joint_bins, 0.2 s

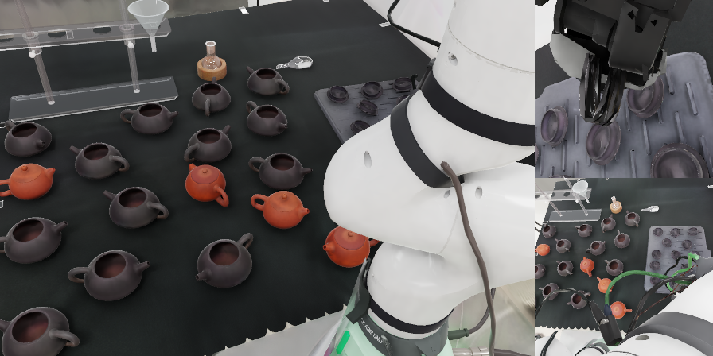R joints -36 -1 -29 -144 44 129 -46, 303 -409 173, 59 -12 -80, -21 -98 -1, 67, tips -11 -85 261, -13 10 267, -38 -48 187, -55 -49 184, -73 -50 175. Camera -247 307 724, 66 -27 -70, -35 -94 4

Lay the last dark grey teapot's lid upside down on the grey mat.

128 128 128 128 126 129 130 197 128 128 128 128 128 128 128 128 128 128 128 128 128 128 128
